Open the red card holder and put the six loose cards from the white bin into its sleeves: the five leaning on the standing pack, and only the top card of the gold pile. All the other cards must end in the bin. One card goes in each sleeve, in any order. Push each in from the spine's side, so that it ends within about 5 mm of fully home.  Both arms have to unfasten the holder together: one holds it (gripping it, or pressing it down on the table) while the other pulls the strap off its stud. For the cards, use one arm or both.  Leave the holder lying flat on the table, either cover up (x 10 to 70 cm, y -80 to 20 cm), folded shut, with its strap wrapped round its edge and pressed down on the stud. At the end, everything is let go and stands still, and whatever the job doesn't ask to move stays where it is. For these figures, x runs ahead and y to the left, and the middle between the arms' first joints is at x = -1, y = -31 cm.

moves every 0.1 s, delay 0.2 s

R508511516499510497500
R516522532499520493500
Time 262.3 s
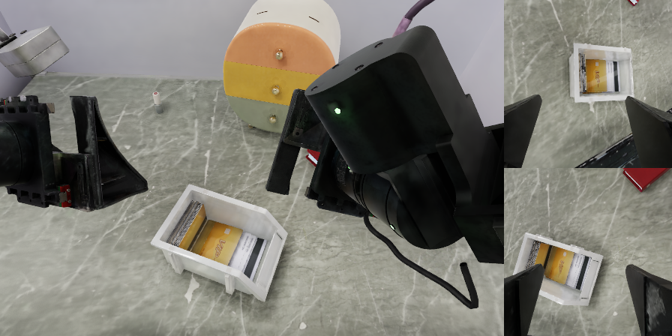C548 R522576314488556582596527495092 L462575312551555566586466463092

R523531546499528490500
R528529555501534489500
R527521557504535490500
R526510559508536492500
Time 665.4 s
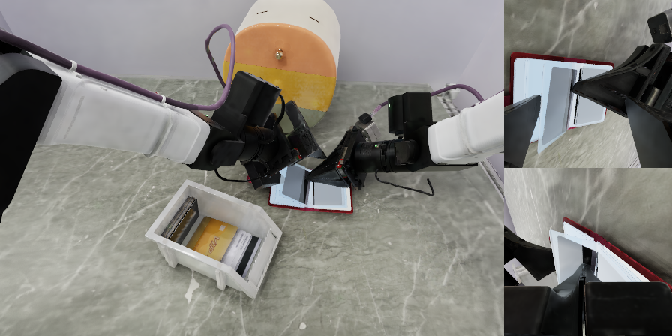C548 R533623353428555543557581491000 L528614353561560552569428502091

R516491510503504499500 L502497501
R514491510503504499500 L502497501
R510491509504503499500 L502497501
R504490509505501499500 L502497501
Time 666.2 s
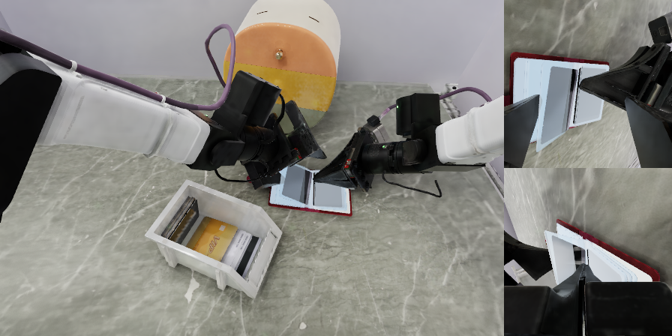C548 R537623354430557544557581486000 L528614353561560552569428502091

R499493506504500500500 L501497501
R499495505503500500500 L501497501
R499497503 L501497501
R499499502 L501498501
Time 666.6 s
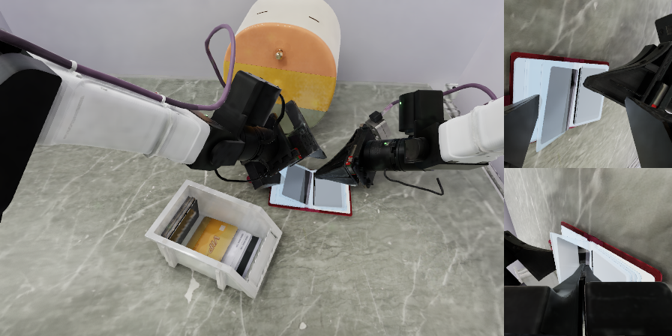C548 R537621355431555546557581489000 L528614353561560552569428502091

R499499501 L501498501
L501498501
L501498501
L501498501
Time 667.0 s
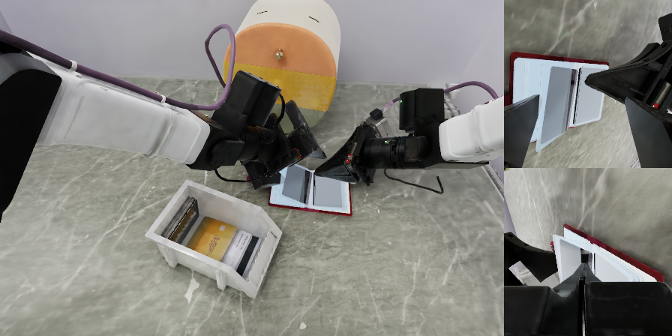C548 R537621355431555547558581490000 L528614353561560552569428502091

R500501499500499502500 L500498502
R500502499500499504500 L500498502
R500502499499499506500 L499498503
R500503498499498507500 L498499503
R499506496497498509500 L498499504
R498509494496497510500 L497499505500499499500
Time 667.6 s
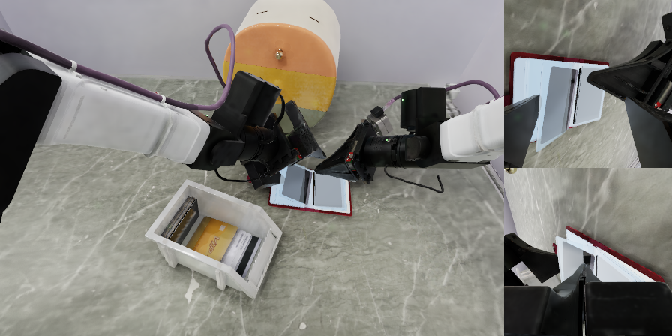C548 R538619357430553548557582493000 L528614353561560552569428502091

R497512492495497510500 L496499505
R497513491494497510500 L496499506
R497511491494497509500 L496500506
R497510490494498507500 L497500505
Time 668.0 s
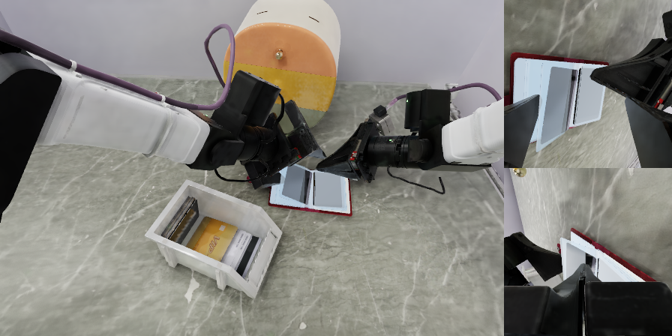C548 R538619358427548548552585495000 L527614353561560552569428502091

R497511490494498506500 L498499504
R497511490494498505500 L498499503
R497512490493499504500 L498499503
R498512490493499503500 L499500503
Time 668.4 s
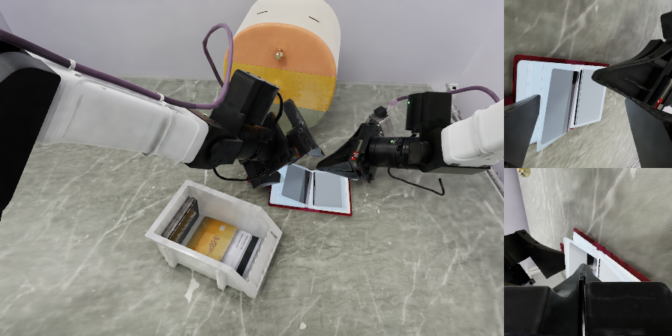C548 R538619358424545548549587496000 L527614353561560553569428503091

R499508492495500502500 L499500503
R499505494497500501500
R500503495
R500502497
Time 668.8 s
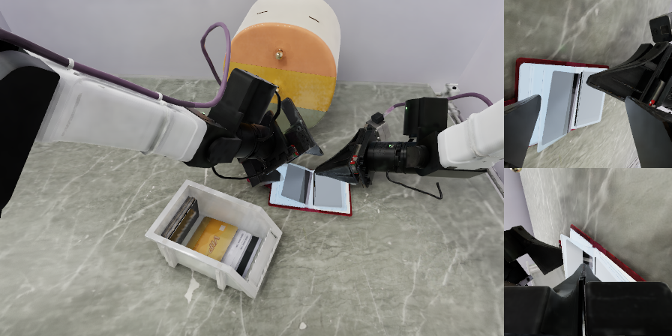C548 R537621356423545545547588492000 L526614354561559553568427503091

hold
hold
hold
hold
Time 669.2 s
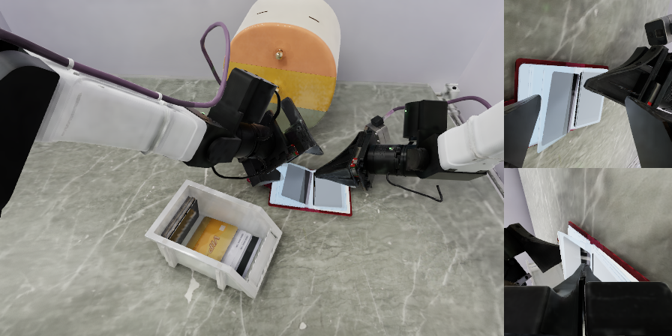C548 R537622355423545545546588491000 L527614354561559553568427502091

hold
R500501500 L500502499
R500502500 L500503499
R500503500499500500500 L500504499
R501503501 L500505499499500501500
R500504501 L500507499
R500504500 L499508498
R500504500 L499509498
R500504501499500500500 L499510498
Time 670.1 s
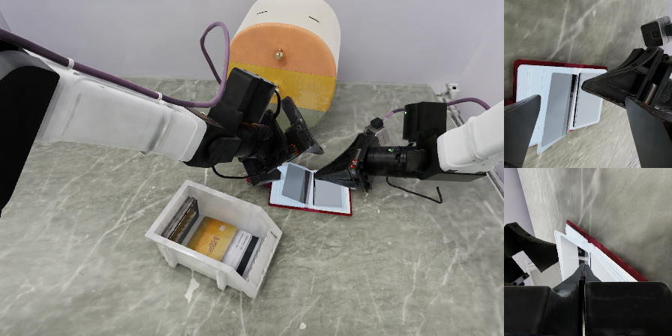C548 R537623355423546544546588490000 L527613355561558553568427502091

R500504501 L499510498
R500503501 L499510498
R501502501 L499511498498500502500
R501502501 L499511498498500502500
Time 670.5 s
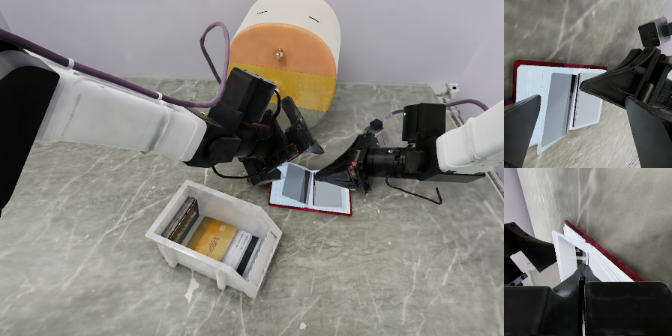C548 R537623354423546544546588490000 L527613355561558553568426502091

R501502501 L499511498498500502500
R501502501 L499510498498500502500
R500502501 L499509498
R500502502 L499506498
R501501502 L499506498
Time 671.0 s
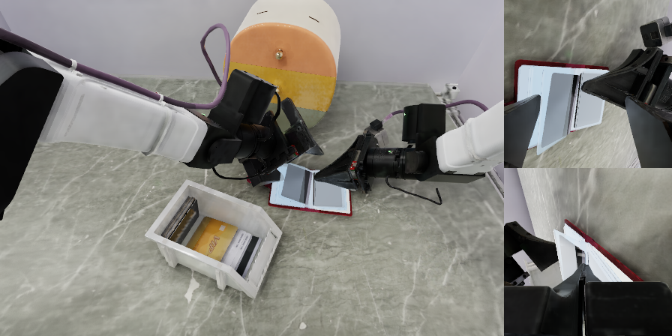C548 R537623354422545544546588490000 L527614355561559553568427502091

R501501502 L499506498
R501501502 L499506498
R501501502 L499506498
R501501502 L498506498
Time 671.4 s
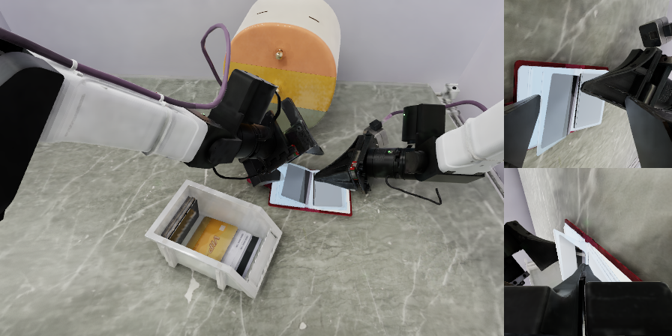C548 R537623354422545543545589490000 L527614355561558553568427502091

L498506497
L498506497
L498506497
L498505498
R501502500 L498505498
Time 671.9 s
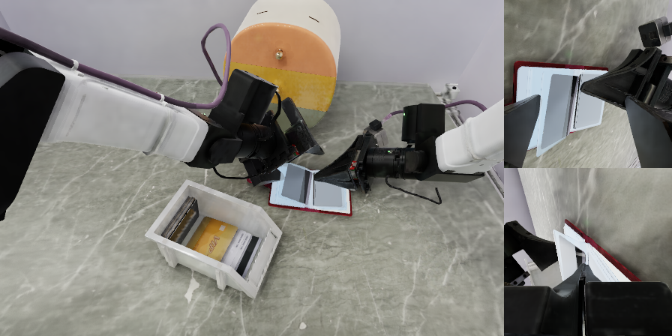C548 R537623354422545543545588490000 L527614355561558553568427502091

R500503500 L498505498
R499502499 L498505498
R498502499500499499500 L498505498
R496502498 L498505498
R496502498 L498505498
R495502498 L498505498
R494502498500498499500 L498505498
R493502497 L498505498
R492502497 L498504498
R493502496 L498504498
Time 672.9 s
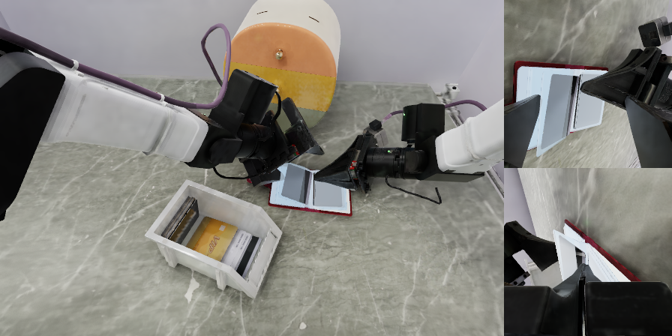C548 R537623355422545543546588489000 L527614355561558553568427502091

R493502496 L499504498
R494501496 L499504498
R495501496 L498504498
R495501496 L498504498
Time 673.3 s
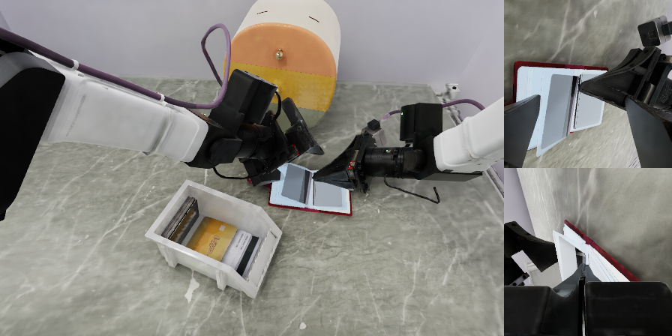C548 R536624354422546543546588490000 L527614355561558553568427502091

R495501496 L498504498
R495501496 L499503498
R496501497 L499503498
R498501497 L499503499
R499501497 L499503499
R499500498 L499503499
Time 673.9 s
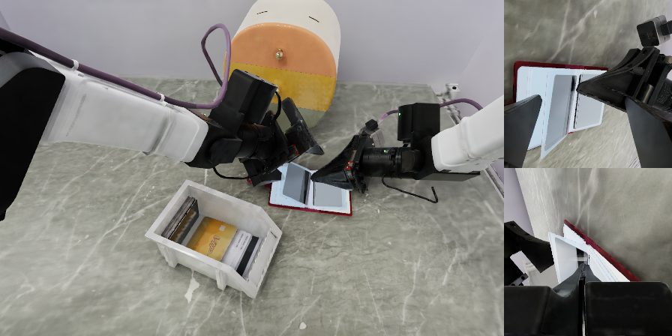C548 R535624354422546542547588490000 L527614355561558553568427502091

R500500498 L499503499
R500500498 L499503499
R500500498 L499503499
R500500498 L499503499
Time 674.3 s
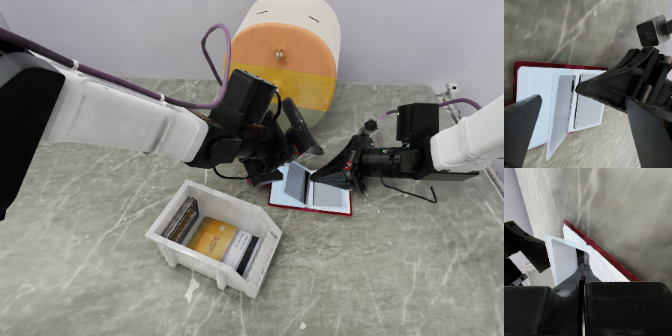C548 R535624354422546542547588490000 L527614355561558553568427502091

R500500498 L499503499
L499503499
L499502499
L499502499
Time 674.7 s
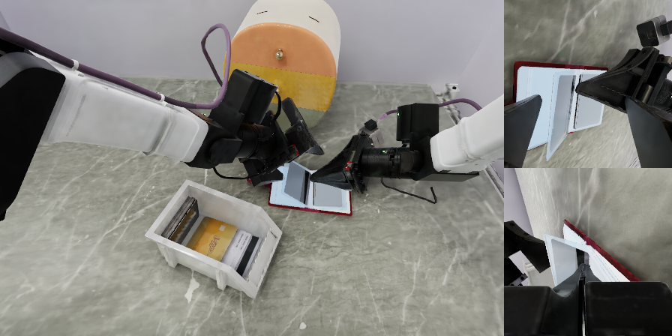C548 R535624354422546542547588490000 L527614355561558553568427502091

L499502499
R502500499499500500514 L499502499
R503500500500500500506 L499502499
R505500501500501500505 L499502499
R508503502499503499500 L499502499
R509501505499503499500 L499502499
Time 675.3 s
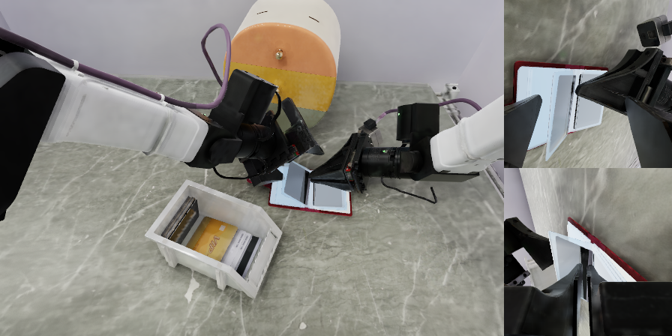C548 R534624353421545541546588491002 L527614355561558553568427502091

R509500505500503499500 L499502499
R510500506500503499505 L499502499
R511500506500504499505 L499502499
R511500506500504499505 L499502499
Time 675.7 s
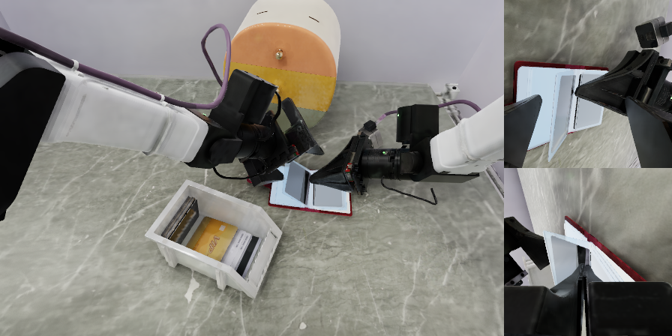C548 R534624353421545541546588491002 L527614355561558553568427502091

R511501506500504499500 L499502499
R511501506500504499500 L499502499
R511501506500504499500 L499502499
R510501506500504499500 L499502499
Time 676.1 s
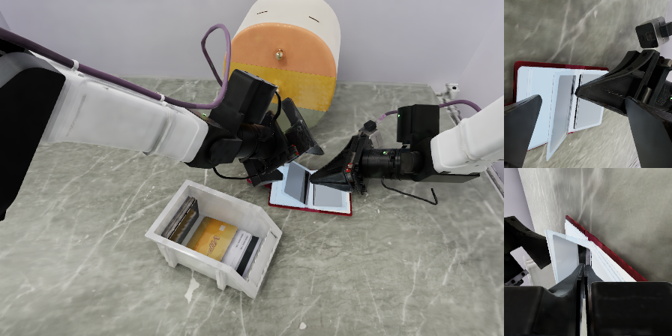C548 R535623353421545541545589491003 L527614355561558553568427502091

R507501505500503498500 L499502499
R505502505500503498500 L499502499
R504502505500502498500 L500502499
R504502504500502498500 L499502499
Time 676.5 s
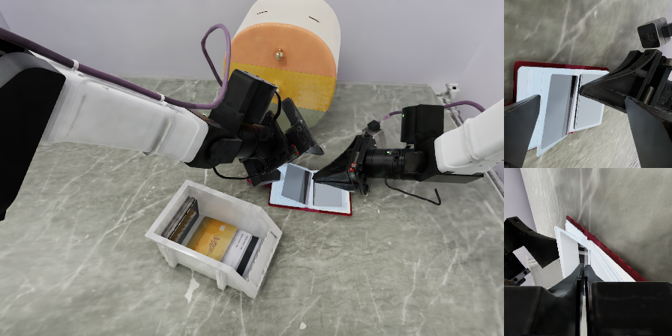C548 R536623353421544542544589491003 L527614355561558553568427502091

R503502504500502498500 L499502499
R503502504 L499502499
R503502504 L500502499
R503502504 L499502499
R503502504 L499502499
R503502504 L499502499
R502502503 L499502499
R502502503 L499502499
R501502502 L499502499
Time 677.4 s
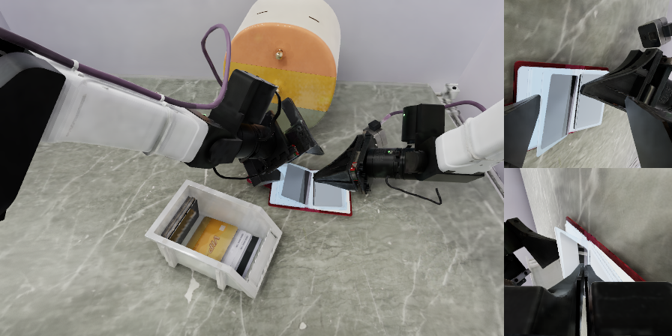C548 R537623354421544542545589490003 L527614355561558553568427502091

R501502502 L499502499
R501502502 L499502499
R501502502 L499502499
R501502502 L499502499
R501502502 L500502499
R501502502 L499502499
R501501502 L499502499
R501502502 L499502499
R501501502500501499496 L500499499
R501502502 L501496500501500500500
L498498500500500500486
L496501500500500500486
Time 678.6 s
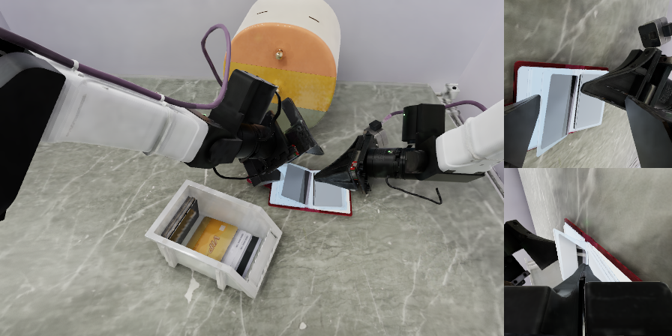C548 R537623354422545543545589489000 L527614355561558553568427502091

L494501501501500500479
L495499501501501499489
L494500501501501499482
L495499501502501499490
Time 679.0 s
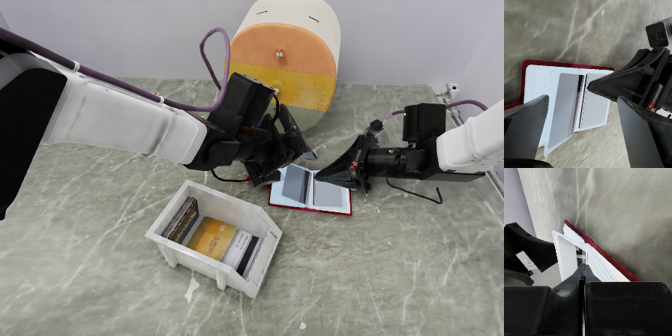C548 R537623355422545543545588489000 L525617355560560553569428504066

L494500501502501499482
L494499501502501499490
L493500501502501499482
L493499501502501499490
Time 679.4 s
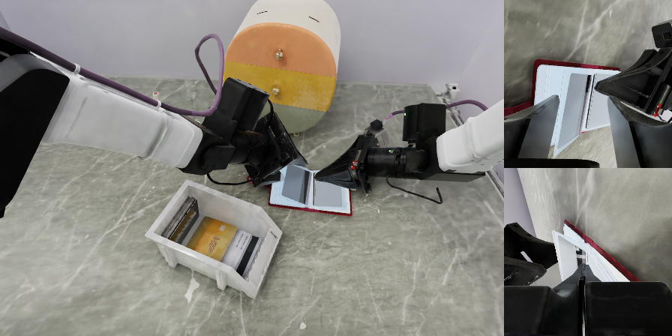C548 R537623355422545543545588489000 L523619354560560553569427504044

L492500500502501500482
L493499501502502500490
L494498501502501501493
L494497501502502501490
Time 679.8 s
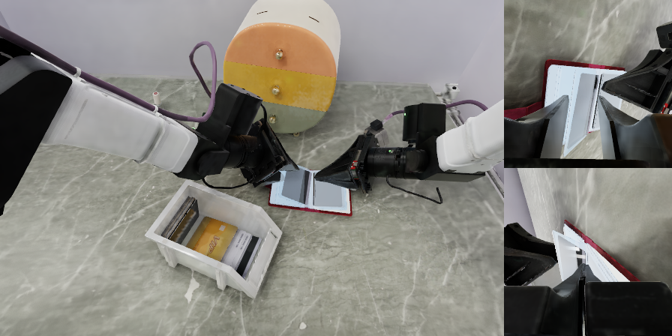C548 R537623355422545543545588489000 L521621354560559553568427505023

L492499501502502501490
L493499501502502501493
L496496501
L496496502
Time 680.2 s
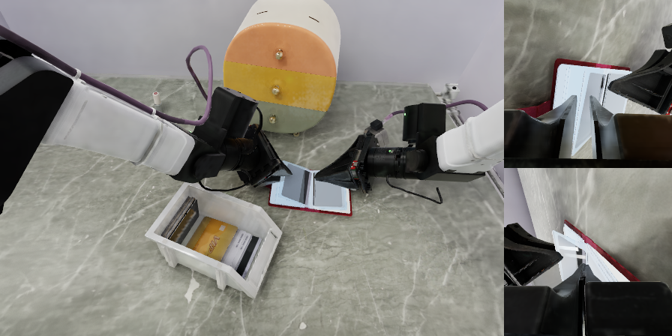C548 R537623355422545543545588489000 L520621354561559553567426505013

L496496502
L496496502
L496496502
L496496502
L496496501
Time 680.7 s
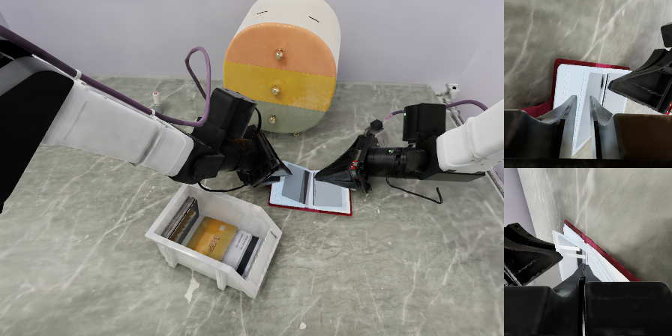C548 R537623355422545543545588489000 L520621354561559553567426504013

L497496501
L497496501
L498496501
L498496501
